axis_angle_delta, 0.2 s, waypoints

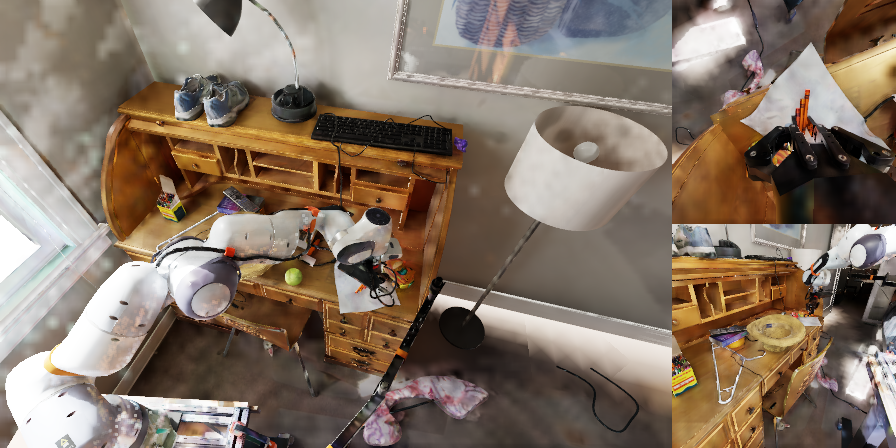R 483 -584 70, 1 0 -100, 56 83 0, 19. Camera -104 -503 1028, 66 3 -75, 5 -100 0

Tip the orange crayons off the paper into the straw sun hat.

position: -0.1 -0.1 0.1; rotation: 0.59 0.05 -0.81 0.2; gripper: 0.0
